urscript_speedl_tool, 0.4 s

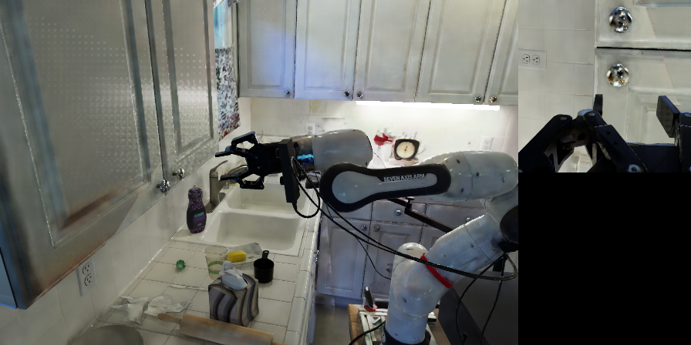R -90 268 798, -98 17 6, -17 -99 1, 56. Camera 811, 0 34 94, 100 0 0

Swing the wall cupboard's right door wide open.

speedl(in_tool([0.001, -0.006, 0.066, 0.01, 0.01, -0.01]), a=5)
rq_move(93)
